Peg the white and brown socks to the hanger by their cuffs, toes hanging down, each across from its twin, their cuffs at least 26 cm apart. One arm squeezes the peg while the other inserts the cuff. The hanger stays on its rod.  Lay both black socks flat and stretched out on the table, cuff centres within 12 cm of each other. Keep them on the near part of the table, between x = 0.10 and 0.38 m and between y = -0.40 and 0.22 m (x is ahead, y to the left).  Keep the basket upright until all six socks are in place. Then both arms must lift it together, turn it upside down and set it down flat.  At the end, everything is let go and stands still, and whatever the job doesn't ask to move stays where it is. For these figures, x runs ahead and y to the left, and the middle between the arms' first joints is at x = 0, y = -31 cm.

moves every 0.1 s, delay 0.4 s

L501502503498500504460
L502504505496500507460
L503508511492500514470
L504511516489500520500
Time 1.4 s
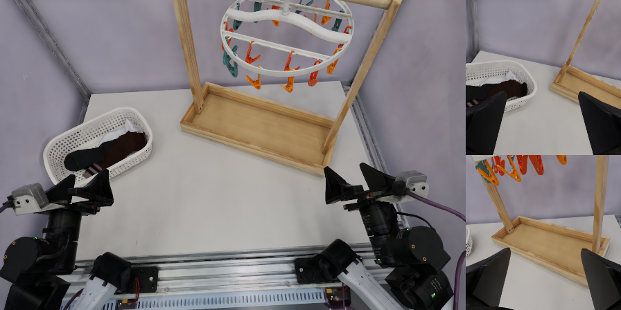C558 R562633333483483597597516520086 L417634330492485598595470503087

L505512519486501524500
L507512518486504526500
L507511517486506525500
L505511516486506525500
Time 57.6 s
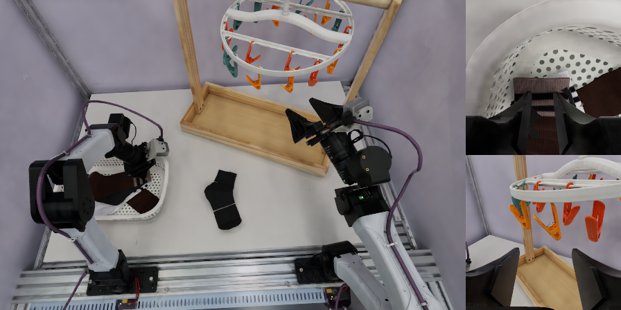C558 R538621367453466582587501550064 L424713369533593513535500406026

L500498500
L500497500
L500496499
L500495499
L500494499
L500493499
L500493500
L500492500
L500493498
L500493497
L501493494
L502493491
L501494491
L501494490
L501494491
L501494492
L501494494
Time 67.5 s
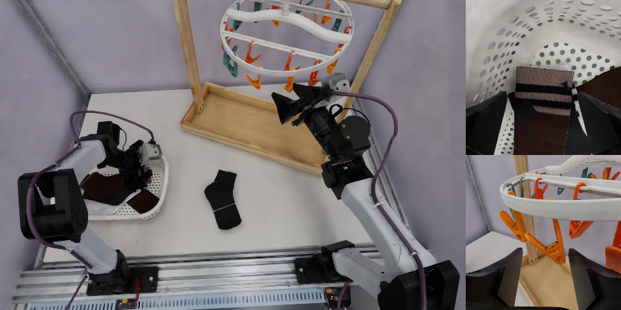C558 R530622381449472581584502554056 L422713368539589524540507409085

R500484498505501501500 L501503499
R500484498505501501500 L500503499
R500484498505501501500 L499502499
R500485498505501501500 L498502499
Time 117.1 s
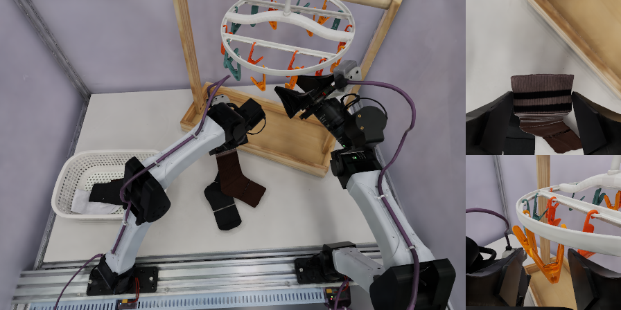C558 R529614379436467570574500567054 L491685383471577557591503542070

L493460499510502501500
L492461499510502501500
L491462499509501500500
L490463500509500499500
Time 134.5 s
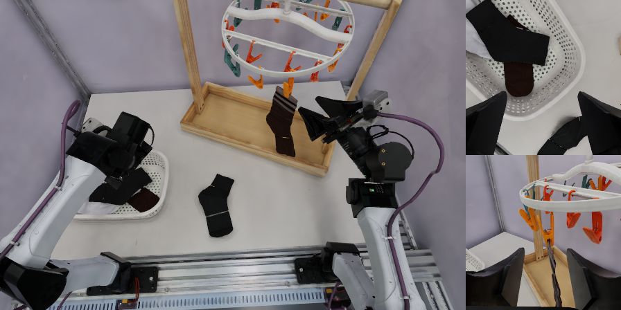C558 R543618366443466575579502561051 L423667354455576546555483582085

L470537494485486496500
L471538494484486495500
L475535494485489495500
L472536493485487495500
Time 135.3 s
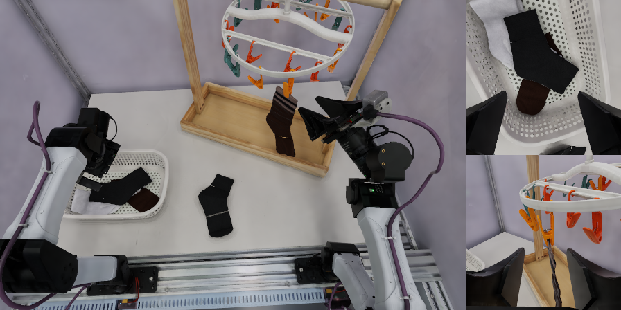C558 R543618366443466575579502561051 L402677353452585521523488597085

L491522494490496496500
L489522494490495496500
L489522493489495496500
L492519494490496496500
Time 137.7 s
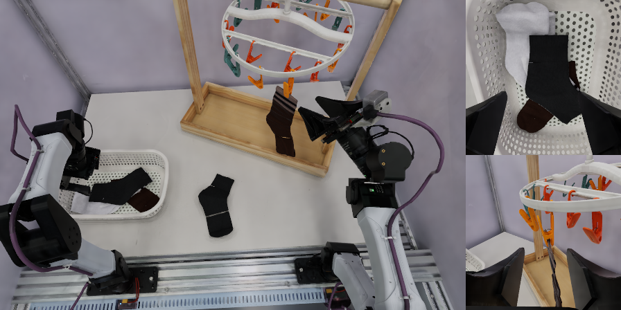C558 R543618366443466575579502561051 L387689351460592496498503600085

R495502497495501499488 L494515502
R491507493490503498491 L489528504500500497500
R490508489487505496500 L485538507501501496500
R495503491490505496500 L488531509502502496500
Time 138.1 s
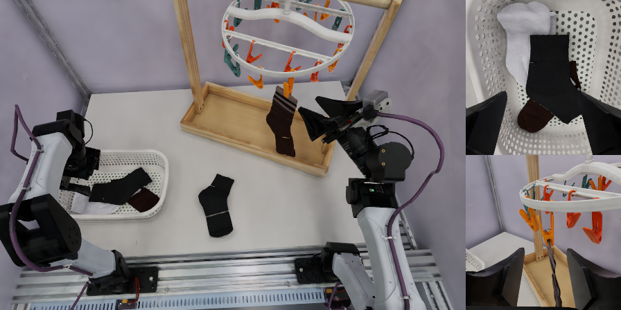C558 R543618366443466575579502561051 L387689351460592496498503600085

R499508489488507494500 L488532513504503496500
R501517487486508492500 L487532516505503496500
R500517490487506493500 L489526513505503497500
R500519484486506491500 L493518511504503498500
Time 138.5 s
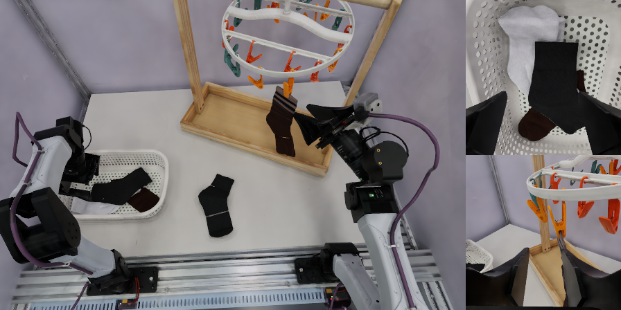C558 R538621362441474576578506562040 L384698349463593491495507600085

R502522483484506490500 L497505510504503500500
R499528480481505489500 L499499510504503500500
R498530478480503488500 L499499507503503500500
R498533482478503489500 L500500506503503500500
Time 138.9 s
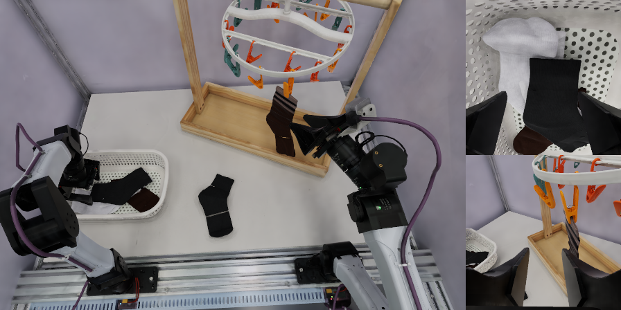C558 R536624358442484580580507560040 L381706350467594491495507600085

R497535485477503490500 L499499505502502500500
R493535491477503491500 L500500503
R490535496476503492500
R484535502476504494500
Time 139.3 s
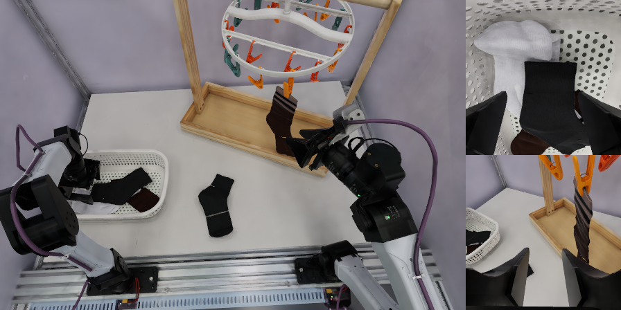C558 R534633351442504582581509557040 L380708352467594494496505600085

R480532505476505497500
R475529505478506498500
R473526505479507499500
R482512504487507501500
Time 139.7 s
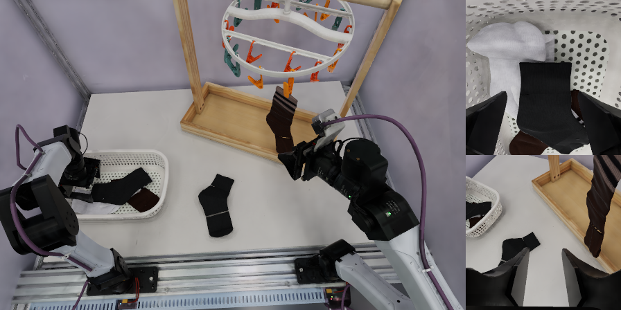C558 R531643347442525578582513557040 L380708353467594496497504600085

R482511503488507501500
R481512502488508500500
R482507501491506500500
R478511499491506499500
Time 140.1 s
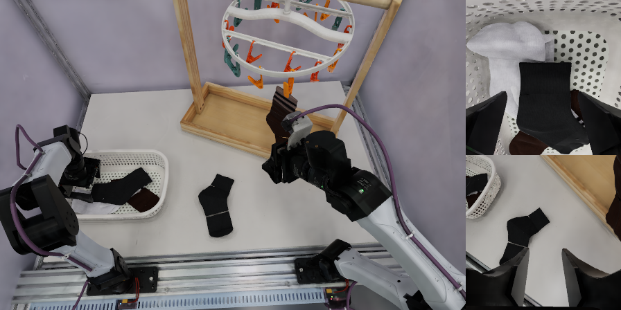C558 R521658347446550567583520552040 L380708353467594496498503600085

R478517499490507497500
R482510498492506498500
R479512497492507497500
R479514496493508496500
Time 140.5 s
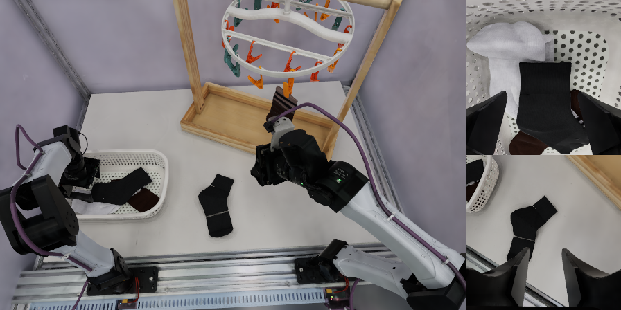C558 R514666346450560562586523546040 L380708353467594496498503600085

R481510496495507497500
R480515493494507495500
R480517493495508494500
R483511495497507495500
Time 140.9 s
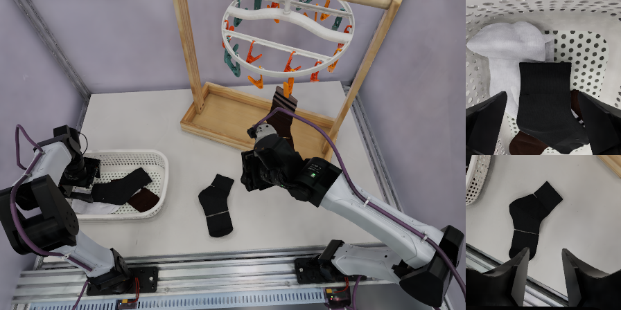C558 R508674343456570556588522542040 L380708353467594496498503600085

R481516492497507494500
R483517491498508493500
R484512493499508494500
R484515490500507493500
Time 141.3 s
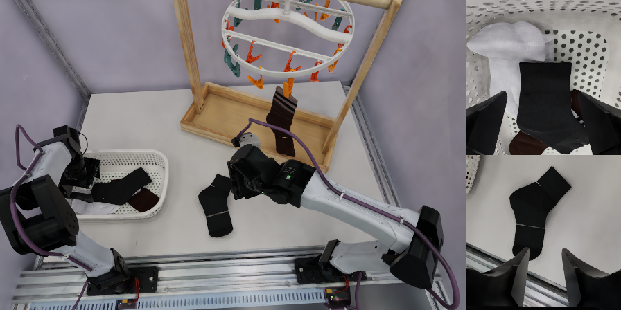C558 R502681340461576553590519539040 L380708353467594496498503600085

R487513491501507494500
R487512491502507494500
R491506496502506496500
R494504498502506496500
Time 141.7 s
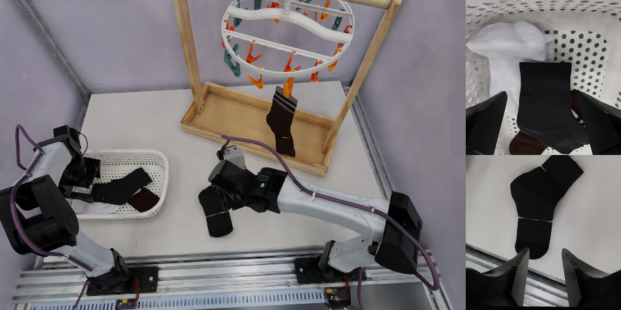C558 R496689334469581550592512537040 L380708353467594496498504600085

R496502500503506497500
R495502498503505497500
R495503497503504497500
R496501499503504497500
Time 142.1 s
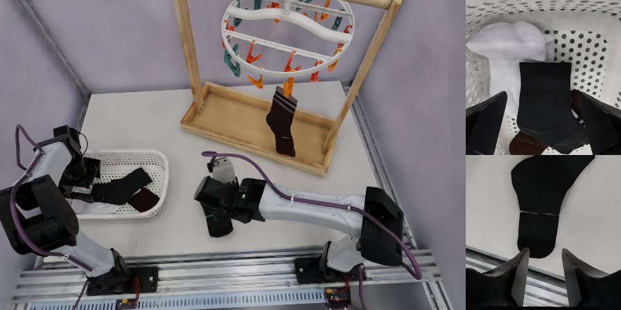C558 R492696329476584550593505535040 L380708353467594496498504600085

R496500500503504497500
R496499501503504497500
R497500500503504497500
R498499501502504497500
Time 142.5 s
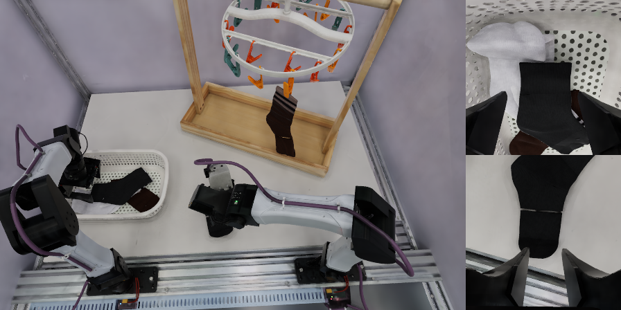C558 R491699327479584551594503534040 L380708353467594496498504600085

R500497502502504498500
R500495504502504499500
R501494505502503499500
R501493505502503499500
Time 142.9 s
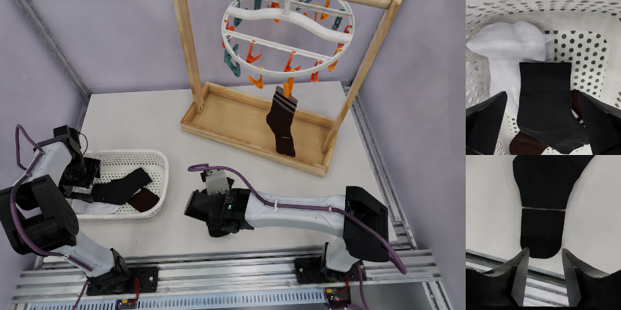C558 R489701325482584552594500533040 L380708353467594496498504600085

R501493504502502499500
R501493504502502499500
R501495504502502499500
R502498503
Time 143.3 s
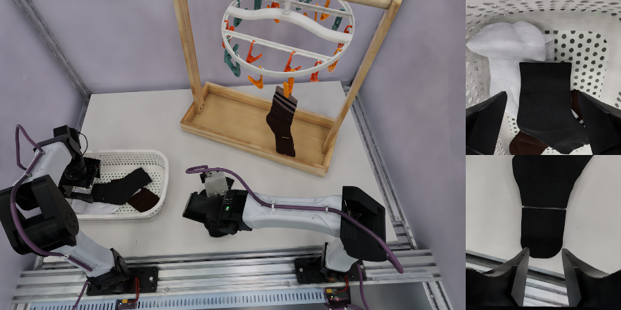C558 R489701325483584552595500532040 L380708353467594496498504600085

R502500502
hold
hold
hold
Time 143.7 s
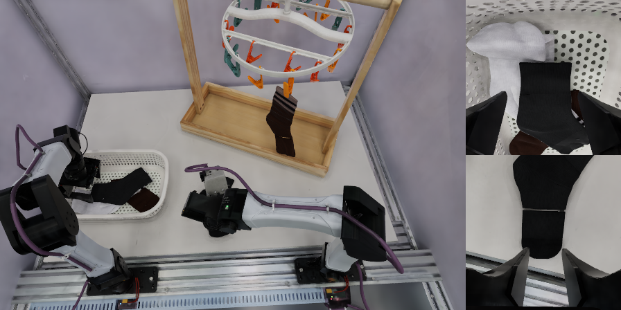C558 R489700326483583553595499531040 L380708353467594496498504600085

hold
R498505499497500500495
R497511497493500499495
R496522494486500497500
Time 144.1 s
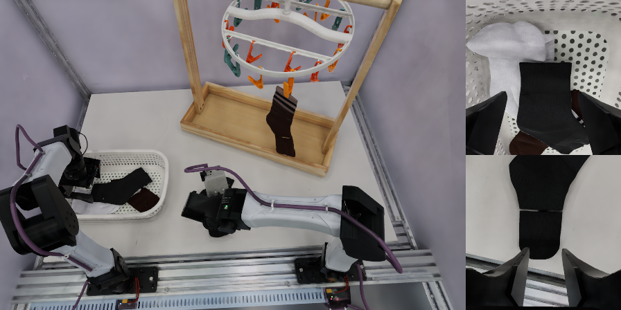C558 R490700326485583554595498530040 L380708353467594496498504600085

R495530490479499496500
R497535487477500495500
R498536484477499496500
R500533478482498498500
R501530476486498500500
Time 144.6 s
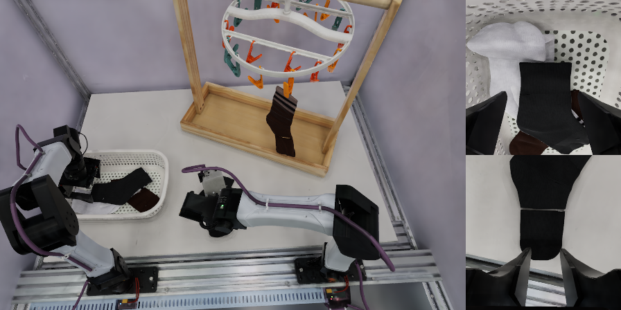C558 R488703326487586550595497530035 L380708353467594496498504600085

R502526477491498501500
R504528478493499501500
R504527479495499501500
R502525481495499501500
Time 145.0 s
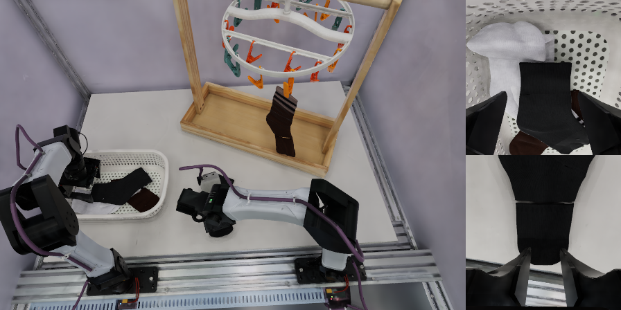C558 R488713323493593535595496530035 L380708353467594496498504600085

R501519486496500501500
R501513489496500501500
R501501492496500501500
R503492494496499501500
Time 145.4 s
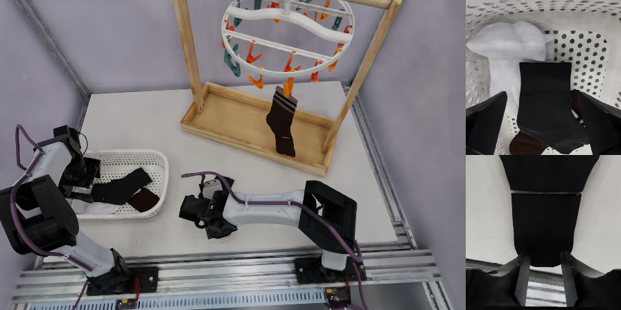C558 R490719319493594532595496530035 L380708353467594496498504600085

R502479502496500500500
R498467510497501501500
R497467510497501502500
R497477520497503501500
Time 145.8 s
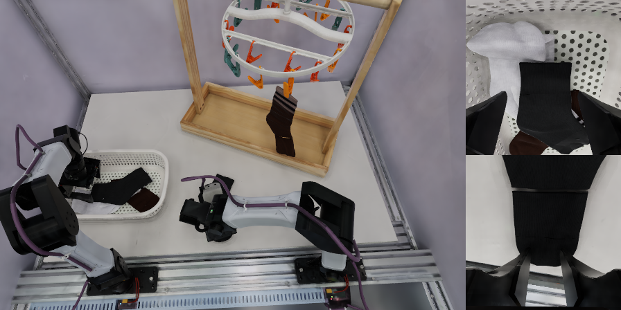C558 R489720318493594532595497530035 L380708353467594496498504600085

R501488526497504499500
R499491532497505498500
R495497538497506498500
R495502538497506498500
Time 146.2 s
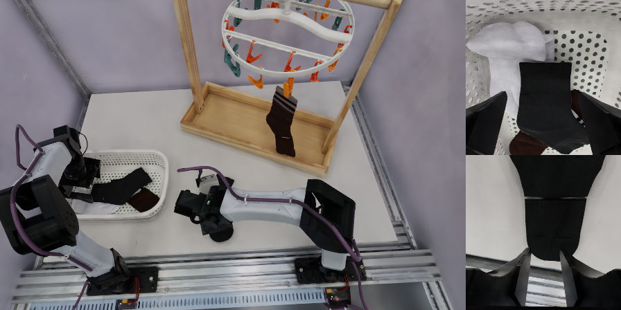C558 R486713321491594533596500527035 L380708353467594496497504600085

R496503534498506498500
R497506532498505498500 L500504501500499502500
R497508530498505499500 L501508501499498503500
R499508520498503499500 L500508501499498503500
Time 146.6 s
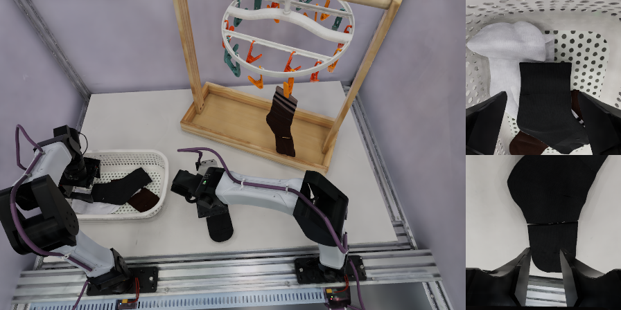C558 R483709333494594534598500519035 L380708353467594496497504600085

R502513513 L499511503499498503500
R503516506 L498516505499498504500
R501519503 L498518504499499503500
R501522503 L498517503499499503500
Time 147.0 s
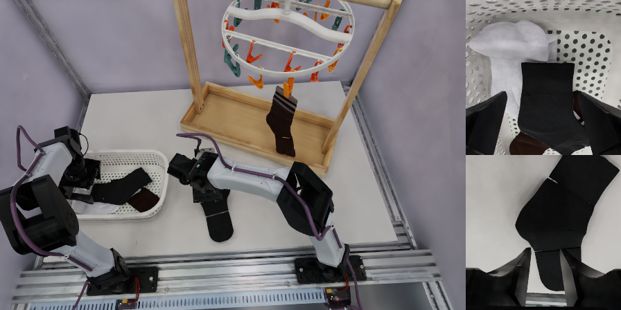C558 R480711343497594534599500511035 L380709352467594495496504600085

R503523502 L497513504
R505520500 L497508505
R505518500 L497508505
R505517500 L497508504
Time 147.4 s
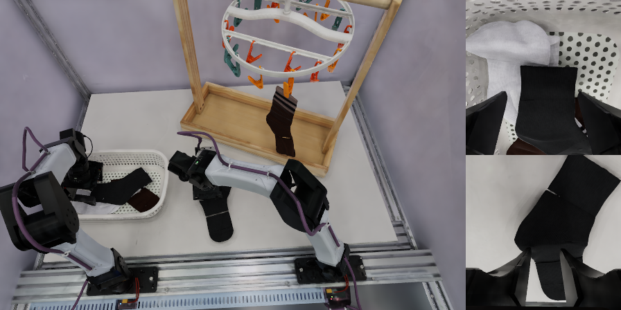C558 R479714346498594534600499509035 L381712352466594493495506600085

R505518499 L498508503
R506520499 L498509502
R506520499 L498509502
R507517499 L498508502
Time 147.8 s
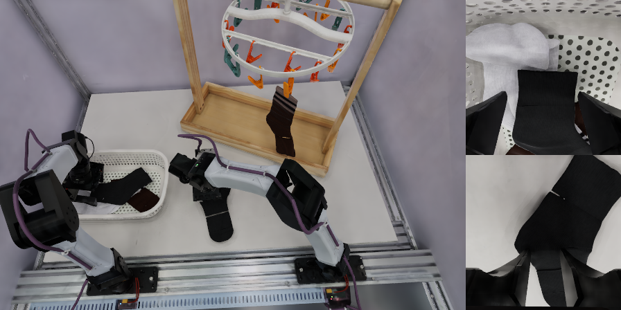C558 R479717346497594534600500509035 L380714352465593493494505600085

R507514499 L498506502
R507511499 L498504502
R507510499 L498504502
R507510498 L498504502
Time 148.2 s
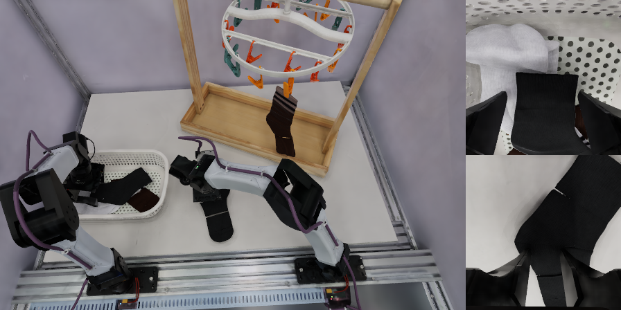C558 R478720346497594534600500509035 L380716352465593493494505600085

R508510498498499498500 L498504502
R507508498 L498504501
R503505498 L498503501
R503505498 L499503501
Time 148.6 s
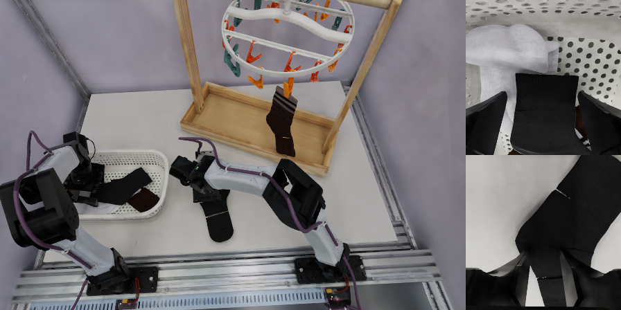C558 R478721346497594534600500509035 L380716352465593493494505600085

R503505498 L499503501
R503505498 L499503501
R503505498 L499503501
R503505498 L499503501
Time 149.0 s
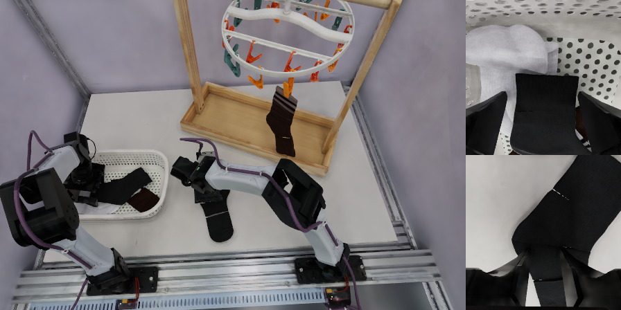C558 R479722346497594534600499510035 L380716353464593493494505600085

R505505499 L499501502500500500495
R507505500 L499500503500500500495
R510505502499499499500 L499500503500500500492
R514505504499498499500 L499500504501500499492
R517505506499498498500 L499500505501500499492
R520505507499498498500 L500499506502500499492
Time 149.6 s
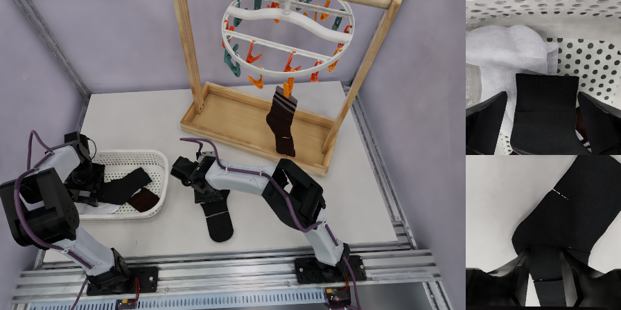C558 R479722346497594534599499510035 L380716352463593493494506600083

R521505506498498497500 L500499507502500499492
R521505505498497497500 L500499508503500499492
R521505504498497496500 L500499508503500499495
R520505503498497496500 L500499508503500499495
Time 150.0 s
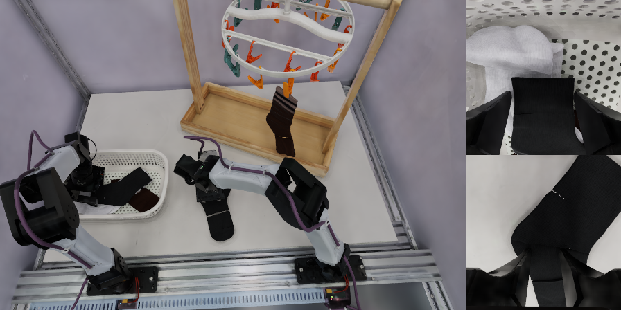C558 R481722348495594534599501512035 L380716351463592491494508600074

R519505501498498496500 L500499508503500499506
R519506501498498496500 L500499508
R519506500498498496500 L500499508
R519505500498498496500 L500499508
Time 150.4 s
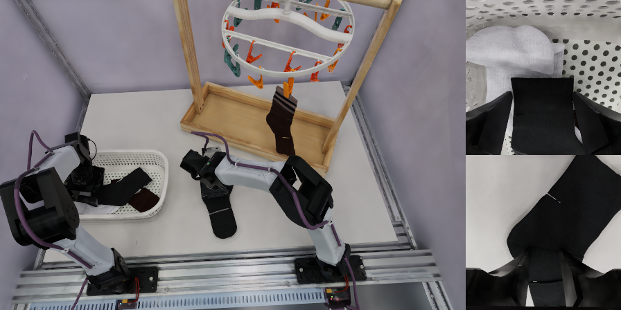C558 R484722351493594534599502514035 L380716351463592490494508600073

R517506499498499496500 L500499508
R515506497498499496500 L500499508
R513506496498500496500 L500499508
R512505496497500496500 L500499508
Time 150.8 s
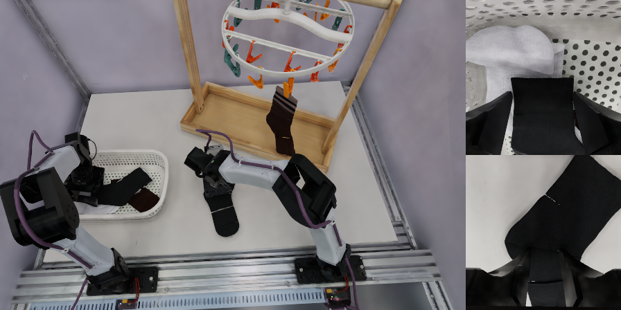C558 R486722352492594534599502516035 L380716351463592490494508600073

R512505495497500496500 L500499508
R512505495497500496500 L500499508
R511505495497501496500 L500499508
R511505495497501496500 L500499508
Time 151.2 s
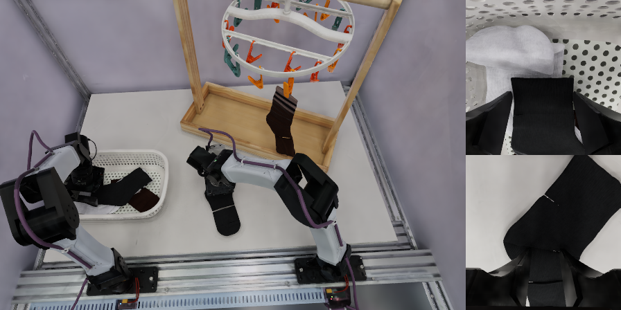C558 R487722353492593535598502517034 L380716351463592490494508600073

R513505495497501496500 L500493507
R514505495497501496500 L500488505502500499500
R517505495497501496500 L500475503501500500500
R520506495497501496500 L500463500
R522505495497500495500 L500451498
R522505495497500495500 L501443495499500500500
R521506494497500495500 L502444493
